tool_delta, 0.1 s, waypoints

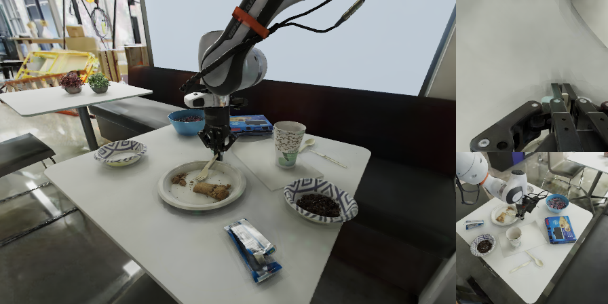R -28 332 619, 1 100 -2, 91 -2 -42, 9. Camera 345, 0 45 89, 100 0 0

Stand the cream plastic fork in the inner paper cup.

R500504482500500500491
